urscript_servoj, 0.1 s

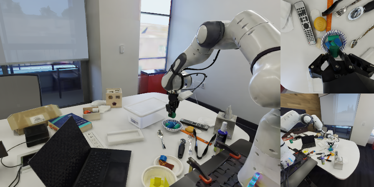R joints -22 55 0 -90 -3 147 -30, 632 -266 109, 0 -4 -100, -16 99 -4, 40. Camera -93 583 650, 74 -57 -34, -60 -80 4
servoj([-0.3883, 0.9526, -0.0040, -1.5756, -0.0601, 2.5595, -0.5208])
rq_move(139)

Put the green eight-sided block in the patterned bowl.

servoj([-0.4080, 1.0870, 0.0219, -1.4371, -0.0366, 2.5377, -0.5310])
rq_move(255)
